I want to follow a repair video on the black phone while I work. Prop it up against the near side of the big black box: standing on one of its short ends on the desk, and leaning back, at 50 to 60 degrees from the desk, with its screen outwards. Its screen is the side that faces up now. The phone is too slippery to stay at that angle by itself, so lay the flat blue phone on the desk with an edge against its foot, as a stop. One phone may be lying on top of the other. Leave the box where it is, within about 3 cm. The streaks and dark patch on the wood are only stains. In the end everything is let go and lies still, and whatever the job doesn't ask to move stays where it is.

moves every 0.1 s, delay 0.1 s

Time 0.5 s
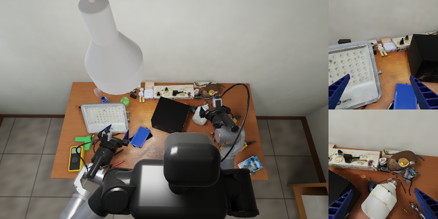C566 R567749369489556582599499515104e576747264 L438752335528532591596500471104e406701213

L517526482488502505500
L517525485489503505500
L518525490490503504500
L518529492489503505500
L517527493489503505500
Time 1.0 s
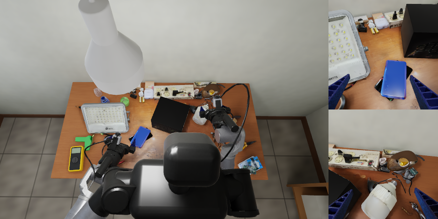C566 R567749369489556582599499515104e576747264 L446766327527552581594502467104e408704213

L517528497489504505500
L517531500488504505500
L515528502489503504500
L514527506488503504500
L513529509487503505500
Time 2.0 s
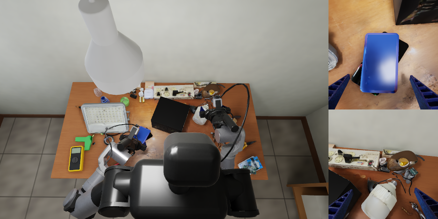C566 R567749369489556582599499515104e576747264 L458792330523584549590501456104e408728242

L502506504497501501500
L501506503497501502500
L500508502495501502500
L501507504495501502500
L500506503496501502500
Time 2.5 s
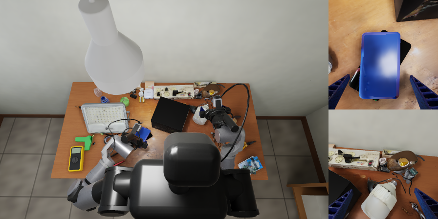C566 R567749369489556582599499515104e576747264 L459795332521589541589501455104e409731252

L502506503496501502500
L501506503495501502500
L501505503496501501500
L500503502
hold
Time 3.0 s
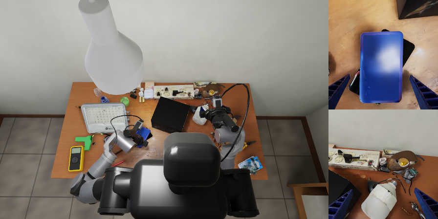C566 R567749369489556582599499515104e576747264 L459798334519592535588500453104e410733259

hold
hold
L501506499
L502511499
L501512499
L500510499
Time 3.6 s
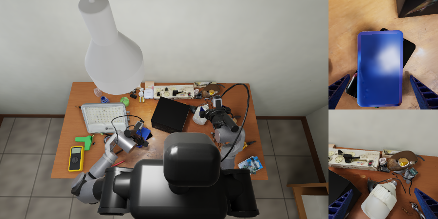C566 R567749369489556582599499515104e576747264 L460800334519592535588500453104e411733259

L499505500500500500460
L500502500500500500460
L500501500500500500460
L500500500500500500460
L500501500500500500460
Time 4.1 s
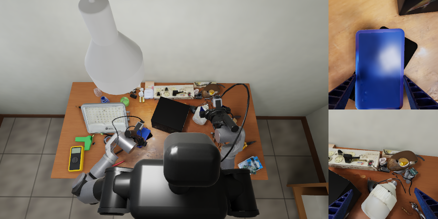C566 R567749369489556582599499515104e576747264 L460802334519592535588500453081e411734258

L500501500500500500460
L500496500
L499491499
L499484500
L499481502
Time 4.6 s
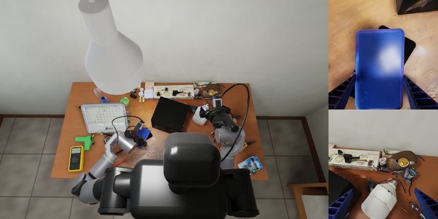C566 R567749369489556582599499515104e576747264 L459800333519592534588499453081e411733258

L500487503
L500494503
L500498501
L500498501
L500498501
hold
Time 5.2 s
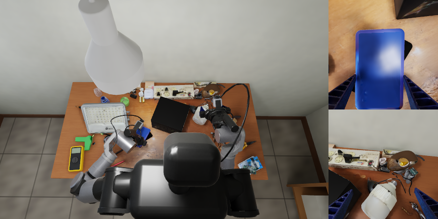C566 R567749369489556582599499515104e576747264 L460797333519592534588499453081e410733259

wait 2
L502491499500492500490
L504483498500485500490
L511479497501483500490
L510480496501482500490
L514480494500482499490
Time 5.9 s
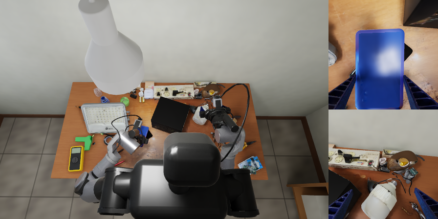C566 R567749369489556582599499515104e576747264 L460790332510592538596501474081e414736260

L513480494500482499490
L516481494501483499490e518509517
L516482492500482499490e498493537
L517483492500483500490
L514485493501484502490
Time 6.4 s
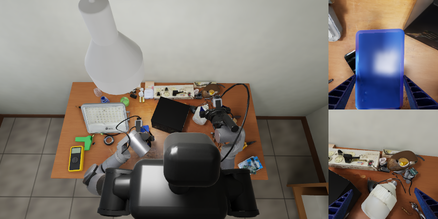C566 R567749369489556582599499515104e576747264 L467781329498592538600498509081e421737272

L513488492501482502490e492432594
L513489491501480502490e513434586
L512492491501479503490e529444573
L512495492501478503490e538456557
L515500494501481503490e541473539
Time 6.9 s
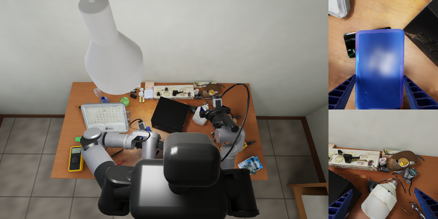C566 R567749369489556582599499515104e576747264 L475777323485593535591499542081e421714307

L516504494501483502490
L515509492500482501490
L514512491500482501490
L514516492500481501490e529503507
L513518492500481501490
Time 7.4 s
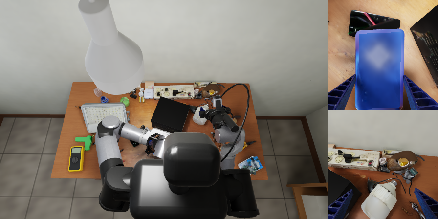C566 R567749369489556582599499515104e576747264 L484780319473592528571500571081e439709318

L513521492500482500490
L511523491499481500490e522508499
L511527492499481501490e522505500
L510526495500483501490
L506519495500489501490
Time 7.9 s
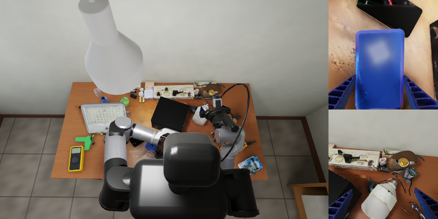C566 R567749369489556582599499515104e576747264 L490791316465592517543500590081e450713318

L503517496500495501490
L504517497e512493504
L503516496499498500490e513489507
L502511501
L501509499
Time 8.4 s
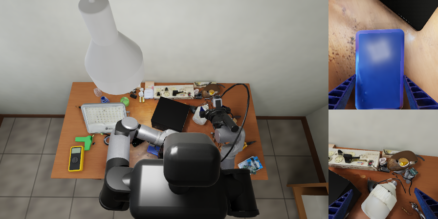C566 R567749369489556582599499515104e576747264 L493800314464592514535500594081e456713319

L501508498
L501508498e509493504
L501508499e510491505
L500506502
L499507500
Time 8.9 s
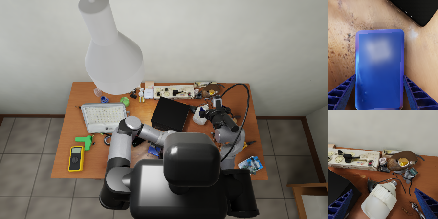C566 R567749369489556582599499515104e576747264 L494803314464592513535500594081e458711319

L500505499
L500503498
Le504497501
Le504497501
hold
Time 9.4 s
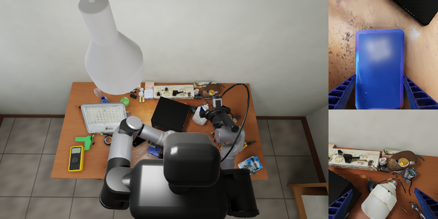C566 R567749369489556582599499515104e576747264 L494805313464592513535500594081e459711319

hold
hold
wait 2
L500500500500500500523
L500500500500500500523
L500500500500500500520
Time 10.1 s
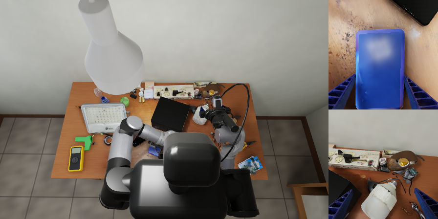C566 R567749369489556582599499515104e576747264 L494805313464592513535500594091e459711319

hold
hold
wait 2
L495489498500498500500
L489478496500496500500
L483478496500490500500
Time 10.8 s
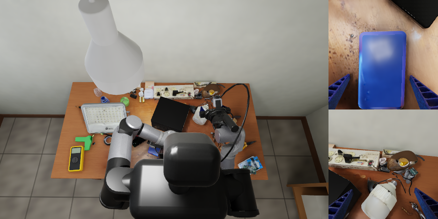C566 R567749369489556582599499515104e576747264 L492802313463592513533500594103e458710320

L480484496500485500500
L475490499500483501500e479486505
L473492502500482501500e477484504
L470494509501482500500
L470497511500483500500
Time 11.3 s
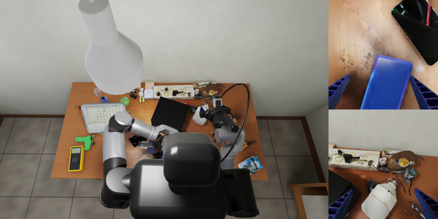C566 R567749369489556582599499515104e576747264 L480795313460592502505500600103e447704322

L469499514500482500500
L470501518500482500500
L481501512500489500500
L483502515500489500500
L480503519500486500500
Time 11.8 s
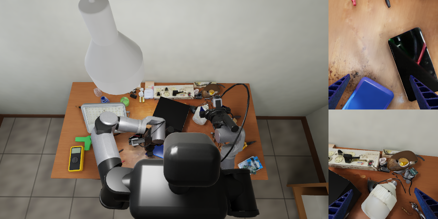C566 R567749369489556582599499515104e576747264 L467795319461592491479500598103e434700320

L482503517500489501500
L487504513500490500500
L488505513500489500500
L487505514500490501500
L492504510500493500500
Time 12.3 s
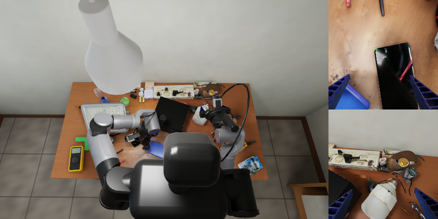C566 R567749369489556582599499515104e576747264 L459797327463592484459500591103e429700319

L494504508500494500500
L495505506500494500500
L496506505500495500500
L497505503500496500500
L497505503500496500500
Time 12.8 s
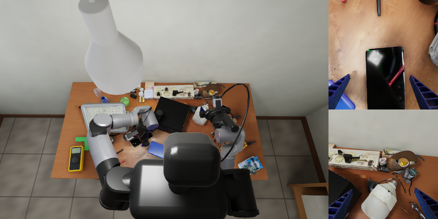C566 R567749369489556582599499515104e576747264 L456799331465591480450500587103e429701318

L498505504500496500500
L498505504499497500500
L498503502
hold
hold
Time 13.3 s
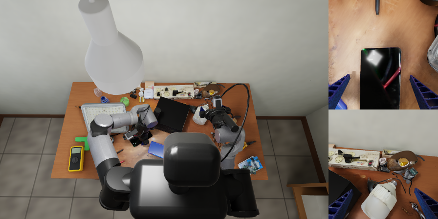C566 R567749369489556582599499515104e576747264 L455801332466591478446500584103e430702318

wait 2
L500504500
L500508500
L500509500
L499508500
L500505500500499500460
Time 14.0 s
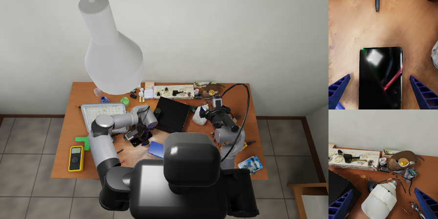C566 R567749369489556582599499515104e576747264 L456804332466591478446501584103e430703318

L500502499500499500460
L500500499500500500460
L500500500500500500460
L500500500500500500460
L500500500500500500460
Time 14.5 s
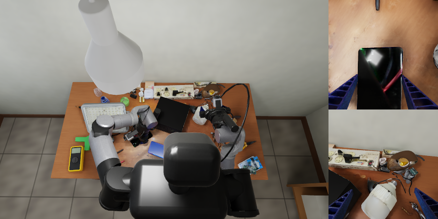C566 R567749369489556582599499515104e576747264 L455805332466591478446501584074e430704318

L500495500
L500490500
L500485501
L500482501
L500488501
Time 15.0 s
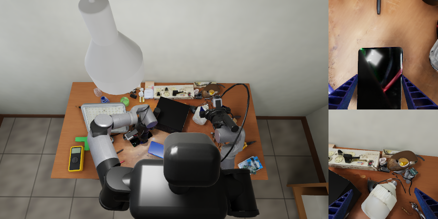C566 R567749369489556582599499515104e576747264 L455801332466591477445501584074e429702318

L500495501
hold
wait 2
L508493492
L516488484501500500490
L522488482506497495490
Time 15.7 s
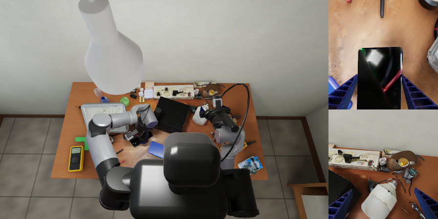C566 R567749369489556582599499515104e576747264 L457797330466591477445500583074e428700318

L522491484511493491490
L521493486512493490490
L522494486511493489490
L523494489512493489490
L523494489512493490490
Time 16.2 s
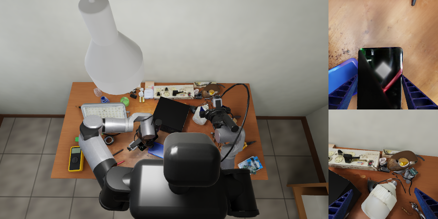C566 R567749369489556582599499515104e576747264 L468793324482598494433493574074e420698314

L524494491511493489490
L523495493511492489490e488519485
L523496495512492490490e490527482
L524496495511492489490
L525496498511493489490
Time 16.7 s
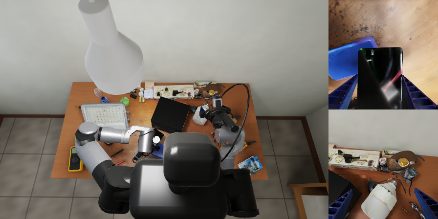C566 R567749369489556582599499515104e576747264 L479790322499599515421490561074e415705307

L523497501511492490490e498542471
L522499502511492489490e499549462
L521501503511491489490
L519502505511491490490
L518503505511491489490e505535458
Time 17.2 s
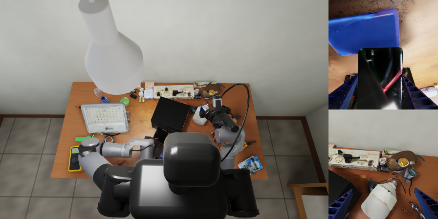C566 R567749369489556582599499515104e576747264 L490789326513591539412493546074e414723293

L515505507510492490490e505530457
L512508506508493492490
L508506507506495495490
L505507504502498497490
L505506504e507512479
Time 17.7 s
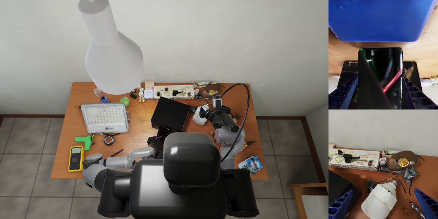C566 R567749369489556582599499515104e576747264 L496791330519582554406499535074e417734278

L504505505e509514476
L503505503
L501503503
L501503501500500501490e508508486
L501505501498500501490e511510482
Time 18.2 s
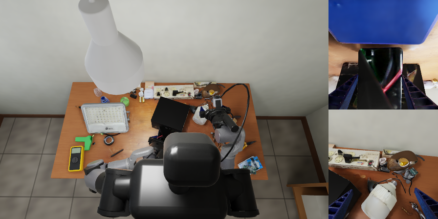C566 R567749369489556582599499515104e576747264 L497793331520582554406499535074e420738271

L500505499496499500490
L500503500497499501490
Le508505493
Le506505491
hold
